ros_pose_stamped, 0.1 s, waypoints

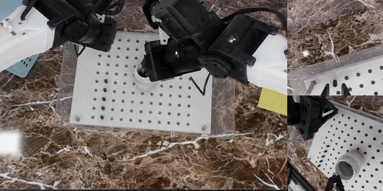R 269 -4 147, 15 54 -83, 34 -81 -47, 5. L 370 99 65, 32 -15 -94, -34 -94 3, 18. Camera 0 -4 875, 27 1 -96, 0 -100 -1
right_pose: {position: {x: 0.2690, y: -0.0037, z: 0.1471}, orientation: {x: -0.945, y: -0.146, z: -0.120, w: 0.268}}
right_gripper: {position: 0.0049}
left_pose: {position: {x: 0.3700, y: 0.0988, z: 0.0651}, orientation: {x: 0.969, y: -0.167, z: 0.174, w: 0.046}}
left_gripper: {position: 0.0177}

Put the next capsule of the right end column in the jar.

right_pose: {position: {x: 0.2694, y: -0.0043, z: 0.1274}, orientation: {x: -0.951, y: -0.144, z: -0.104, w: 0.253}}
right_gripper: {position: 0.0006}
left_pose: {position: {x: 0.3672, y: 0.1007, z: 0.0471}, orientation: {x: 0.972, y: -0.168, z: 0.163, w: 0.037}}
left_gripper: {position: 0.0179}
